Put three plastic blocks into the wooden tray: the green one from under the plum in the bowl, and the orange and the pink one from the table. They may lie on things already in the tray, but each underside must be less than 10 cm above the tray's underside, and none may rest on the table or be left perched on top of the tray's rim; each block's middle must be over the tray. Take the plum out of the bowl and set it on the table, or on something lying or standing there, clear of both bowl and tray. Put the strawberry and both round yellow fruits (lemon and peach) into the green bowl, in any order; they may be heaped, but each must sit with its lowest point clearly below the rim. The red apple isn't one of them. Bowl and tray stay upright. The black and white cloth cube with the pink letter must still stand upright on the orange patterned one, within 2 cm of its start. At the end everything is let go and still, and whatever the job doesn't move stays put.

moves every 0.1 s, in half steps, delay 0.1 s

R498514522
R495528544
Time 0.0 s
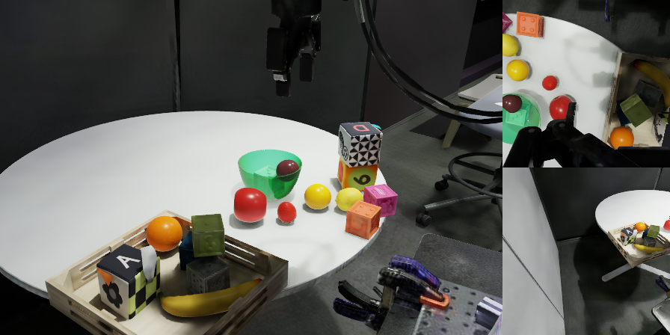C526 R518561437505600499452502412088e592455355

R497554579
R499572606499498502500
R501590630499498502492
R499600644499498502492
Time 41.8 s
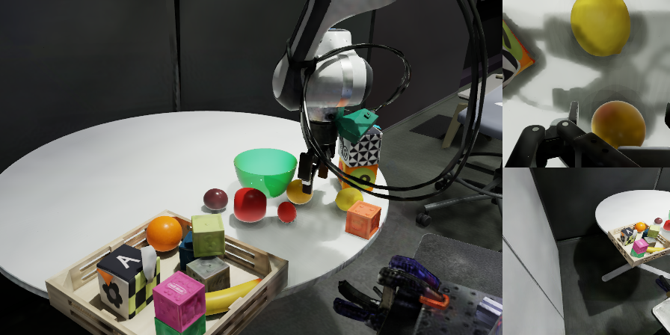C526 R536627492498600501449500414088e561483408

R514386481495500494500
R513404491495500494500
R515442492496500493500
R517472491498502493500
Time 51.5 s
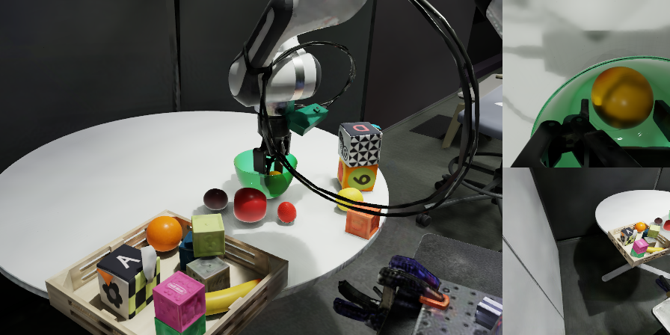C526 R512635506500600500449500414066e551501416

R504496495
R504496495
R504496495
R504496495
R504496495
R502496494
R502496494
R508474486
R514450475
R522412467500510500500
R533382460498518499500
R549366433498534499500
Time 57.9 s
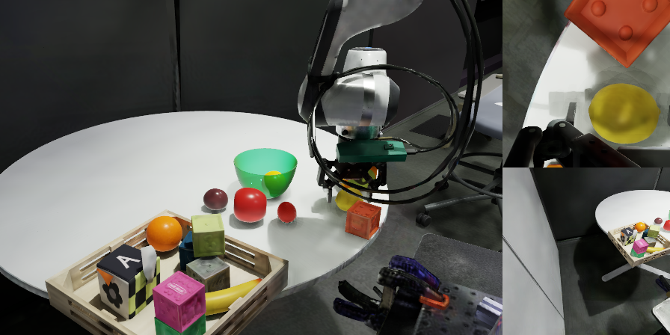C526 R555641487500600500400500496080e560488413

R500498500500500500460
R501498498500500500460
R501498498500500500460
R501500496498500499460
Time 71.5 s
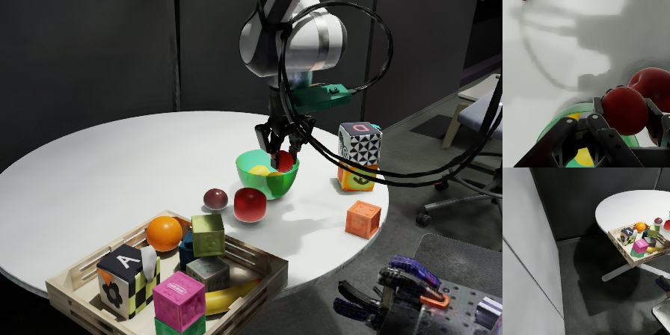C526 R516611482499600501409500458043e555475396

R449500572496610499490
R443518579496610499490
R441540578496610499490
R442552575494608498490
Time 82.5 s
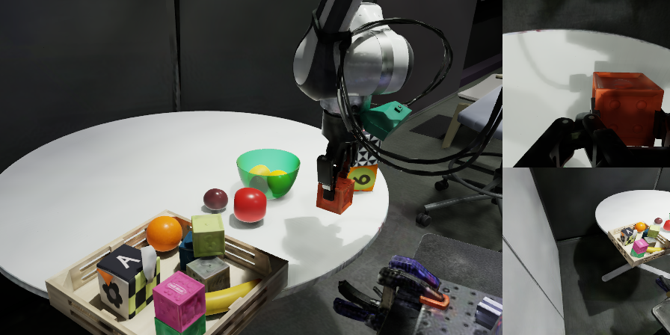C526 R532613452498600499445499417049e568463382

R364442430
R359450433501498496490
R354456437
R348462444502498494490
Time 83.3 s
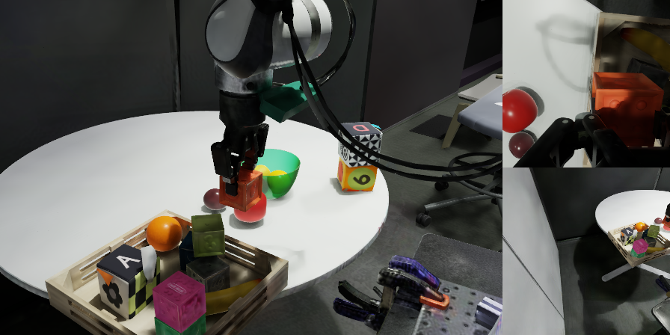C526 R490599429497600499449497414049e563461372

R320512459502498492490
R306530465502498492490
R296544470502498492490
R315570478504500493490
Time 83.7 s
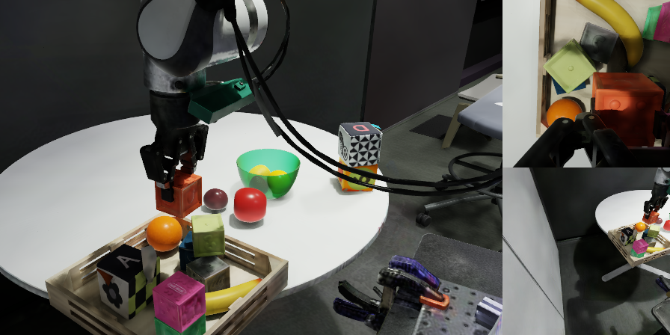C526 R461597417497600498452497412049e550467373

R334592484504500493490
R397606494504502493490
R449608503504502493490
R483590514504504495490
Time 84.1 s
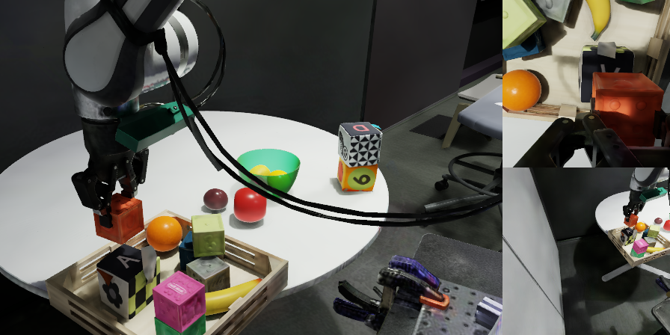C526 R447608412499600498453498412049e539474375

R496570520505504497490
R494544521506504500490
R491528522506504502490
R489520522506504502490
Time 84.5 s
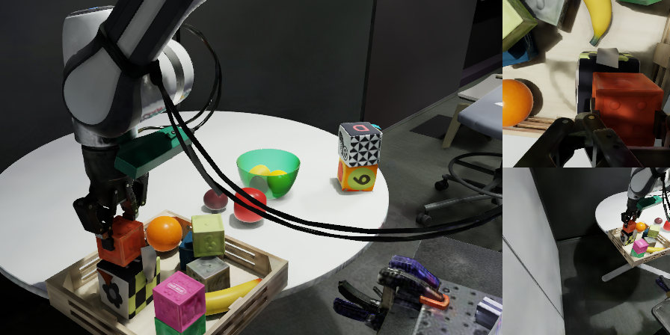C526 R448614411501600497453498412049e536478376

R490520520506504500490
R492520519506504500490
R490520518506502500490
R491520516
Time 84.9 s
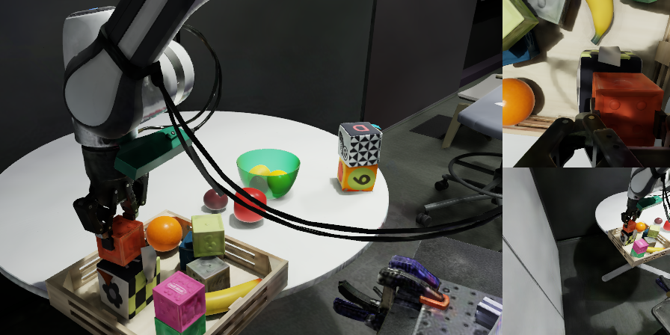C526 R448614412500600499452499412049e535479377

R492516512
R491512508500502500525
R491506502500500500525
R494500498499500502525
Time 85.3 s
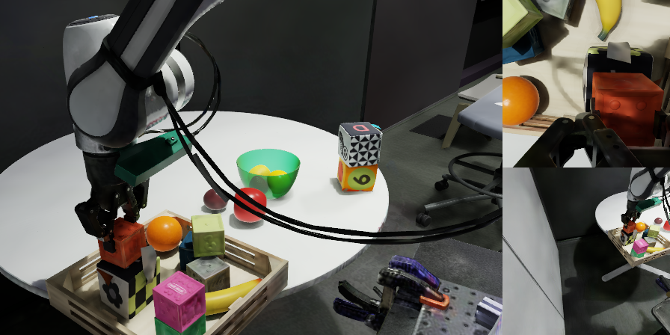C526 R447617414501600500452500412055e534480377

R497498497500500500519
R501496496500500500510
R501496496
R504498495
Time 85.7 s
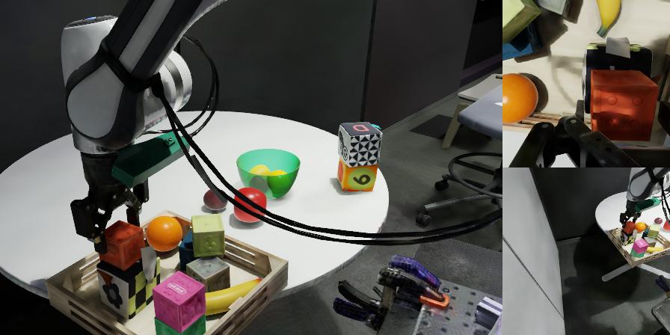C526 R446617414500600500452500412074e534480377

R503498497
R505498497
R504498499
R504498499
R504498499
R504498499
R504498499
R504498499
R514472494
R524444490
R524400490
R524364490
R519358491
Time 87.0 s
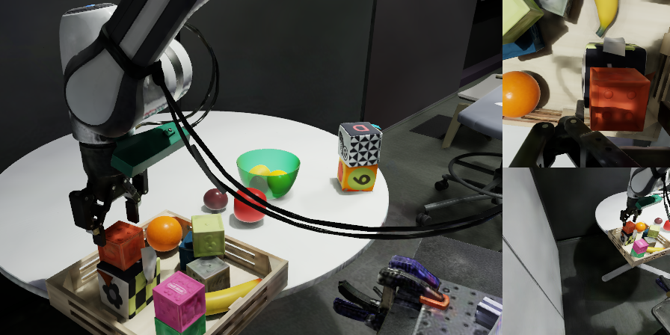C526 R446605414500600501452501412074e539475375

R520368489
R511414493498500499514
R499458496498500499514
R497490497496500499512
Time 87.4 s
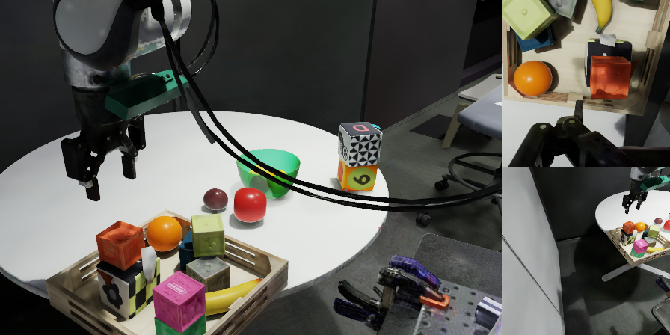C526 R447591414499600501452501412085e544470373

R497504495
R497506497
R495506496
R495506496
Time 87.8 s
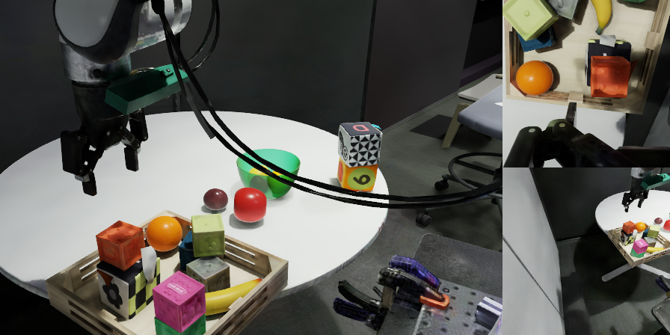C526 R447591414500600501452501413088e545470372

R495506496
R493504496
R492502498
R492500498
R494500498
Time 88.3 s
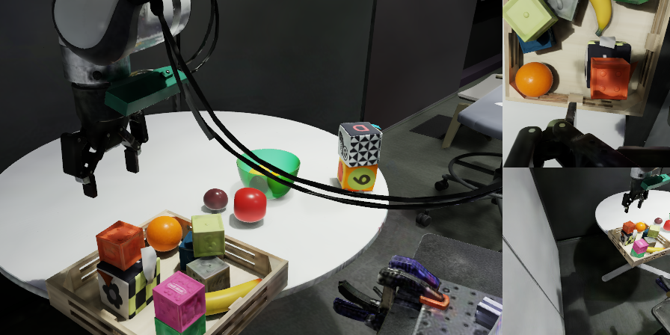C526 R447591414500600501451501413088e545470373

R496500499
hold
hold
hold
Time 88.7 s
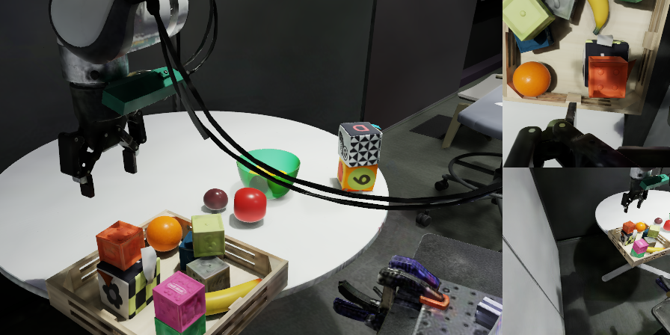C526 R446591414500600500451500413088e544470373

hold
hold
hold
hold
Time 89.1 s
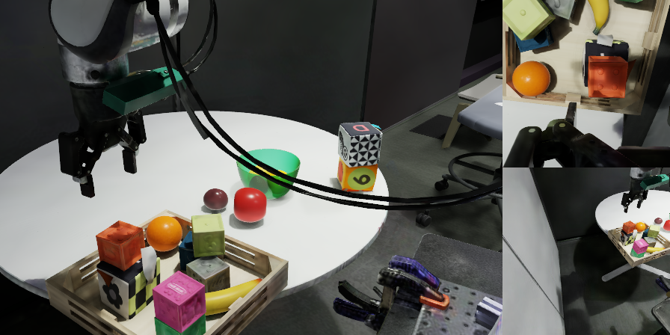C526 R446591414500600500452500412088e544470373

hold
hold
hold
hold
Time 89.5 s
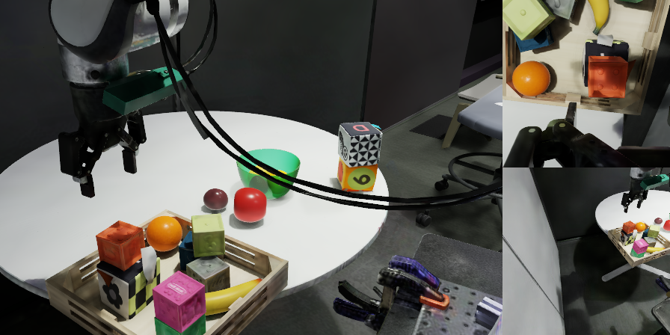C526 R446591414500600500452500412088e544470373

hold
hold
hold
hold
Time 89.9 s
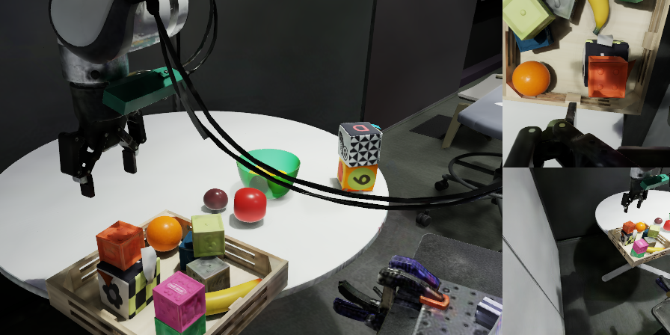C526 R446591414500600500452500412088e544470373

done
